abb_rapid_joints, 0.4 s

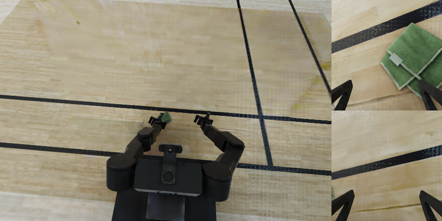R joints -43 30 82 -55 -100 -20 -6, 569 -249 138, 77 7 -63, -12 -96 -26, 99. L joints 40 5 -89 8 69 17 0, 560 122 41, 72 5 -69, -19 -94 -27, 99. Camera -117 9 1459, 48 3 -88, 9 -100 1
T_ROB_R: MoveAbsJ [-43.2,29.7,82.2,-54.9,-100.1,-19.8,-6.4], vmax, fine, tool0;
T_ROB_R: g_MoveTo 98.7;
T_ROB_L: MoveAbsJ [40.2,5.2,-89.2,8.3,68.9,17.1,0.1], vmax, fine, tool0;
T_ROB_L: g_MoveTo 98.8;

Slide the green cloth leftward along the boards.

T_ROB_R: g_MoveTo 99.1;
T_ROB_L: MoveAbsJ [39.4,3.4,-88.5,9.4,69.6,17.7,-0.3], vmax, fine, tool0;
T_ROB_L: g_MoveTo 98.9;
